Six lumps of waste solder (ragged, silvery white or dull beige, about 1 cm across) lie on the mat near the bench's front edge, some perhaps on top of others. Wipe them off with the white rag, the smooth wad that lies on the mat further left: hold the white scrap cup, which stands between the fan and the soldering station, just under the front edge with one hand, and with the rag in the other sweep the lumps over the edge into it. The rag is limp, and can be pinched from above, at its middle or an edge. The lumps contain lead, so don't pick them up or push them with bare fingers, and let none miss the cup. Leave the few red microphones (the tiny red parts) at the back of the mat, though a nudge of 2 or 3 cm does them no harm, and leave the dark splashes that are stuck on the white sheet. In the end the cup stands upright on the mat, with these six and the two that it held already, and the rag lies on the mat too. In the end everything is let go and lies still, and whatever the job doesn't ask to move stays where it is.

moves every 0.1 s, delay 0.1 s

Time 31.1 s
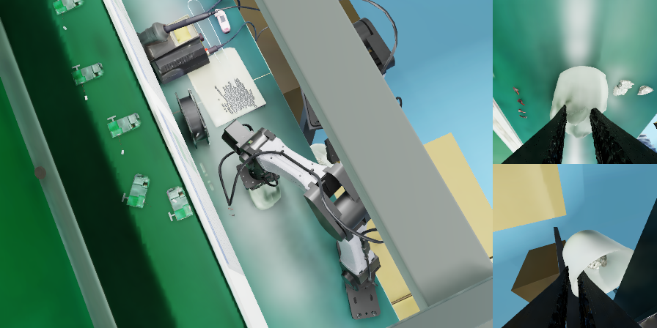C573 R554875376471596503407473476013 L504852350503600499591498540033

R499500508 L489503511
R500499506 L490503509
R500499505 L491503508
R500499505 L491503508
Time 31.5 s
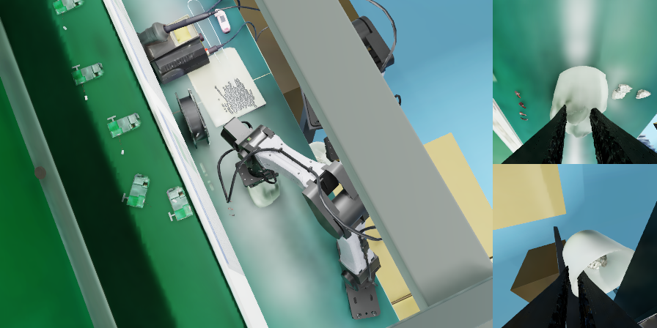C573 R553875377471596503407472476013 L504852351503600499591498541033

R500500505 L491503508
R500500505 L490503507
R501500504 L491502506
R502500502 L493502505
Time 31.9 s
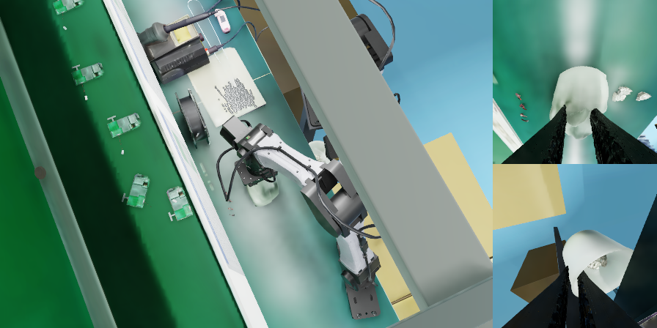C573 R553875378471596502407473476013 L503852352503600498591498541033

R502500501 L495501503
L496501503
L496500502
L496500503
